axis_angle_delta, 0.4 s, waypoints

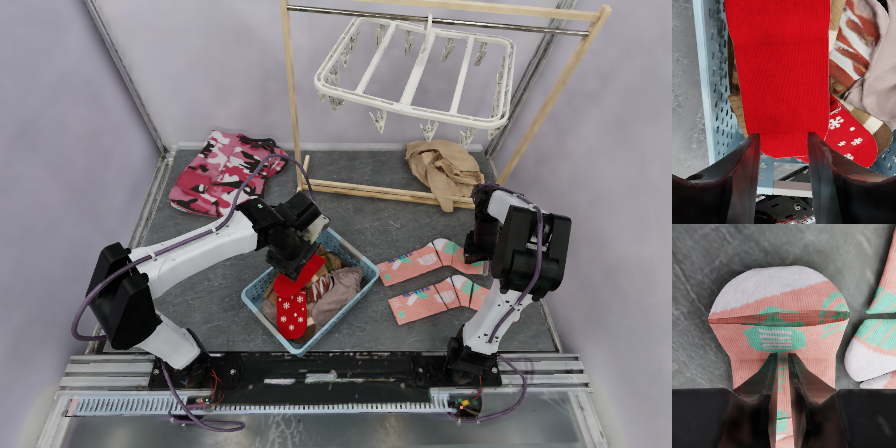R 292 -401 25, -14 -28 -95, -92 38 2, 7. L 199 89 132, 23 -17 -96, -61 -80 0, 32. Camera -193 1 891, 57 -2 -82, -1 -100 2

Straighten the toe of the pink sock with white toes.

right position: 0.2 -0.3 0.0; rotation: 0.90 -0.43 -0.02 14.5; gripper: 0.2
left gripper: 3.1
